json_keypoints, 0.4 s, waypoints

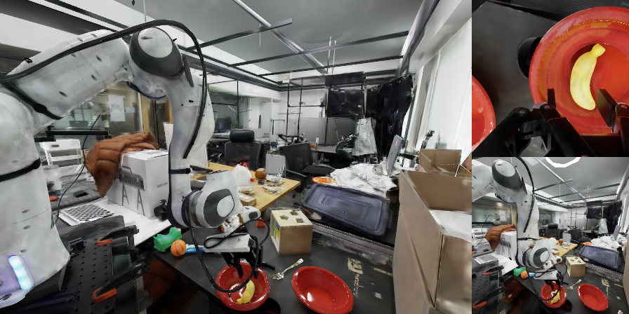R 498 -162 87, 16 -24 -96, -54 79 -29, 48. Camera 169 -563 574, 56 80 -20, 82 -57 0
{"arm": {"points": [479.2, -132.8, 202.0, 516.7, -189.0, 97.1, 480.1, -135.3, 77.3]}}

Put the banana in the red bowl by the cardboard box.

{"arm": {"points": [483.7, -136.9, 142.3, 515.6, -187.4, 32.9, 480.1, -132.5, 17.8]}}
